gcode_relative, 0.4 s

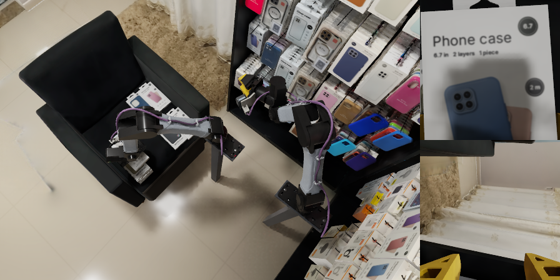R 226 277 375, -1 96 -28, -1 28 96, 44. L -267 529 111, 8 46 -88, 100 -8 4, 88. Camera -346 -40 1473, 26 22 -94, 65 -76 0

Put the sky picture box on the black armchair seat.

T1 G91 G1 X0.0 Y0.0 Z0.0 A0.0 B0.0 C0.0 S45.5
T2 G91 G1 X5.8 Y97.3 Z2.4 A0.9 B0.5 C-0.5 S76.4
